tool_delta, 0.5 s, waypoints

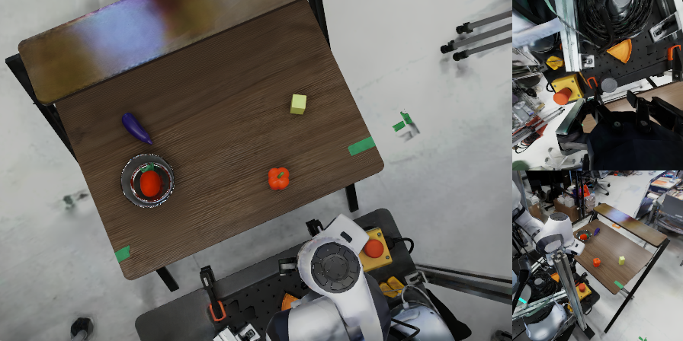R 110 1177 -34, 0 100 0, -100 0 -8, 68. Camera 1317, 0 99 13, 100 0 0

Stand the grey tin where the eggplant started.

R509498507500500500501
